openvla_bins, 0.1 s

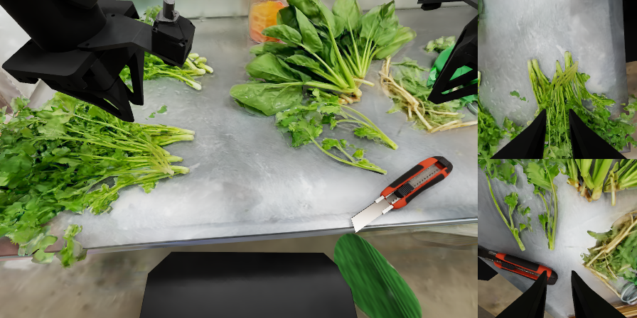R 276 -95 288, -9 44 90, 60 -70 40, 26. L -132 -64 256, 7 48 87, -22 86 -46, 24. Base. Camera 318, 0 -50 -86

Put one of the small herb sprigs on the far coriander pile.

126 133 135 124 132 126 67 131 136 134 128 128 132 66 128 128 128
